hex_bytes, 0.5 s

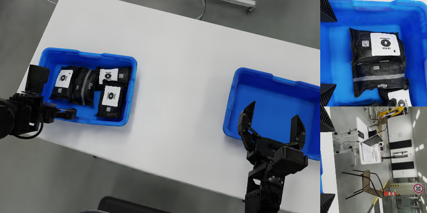R 281 731 237, 27 18 95, 95 9 -29, 103. L -326 964 300, 9 93 35, 97 0 -23, 103. Camera 1013, 0 95 30, 100 0 0

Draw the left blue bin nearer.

8008008008008008000007527667BE7C97DE885000
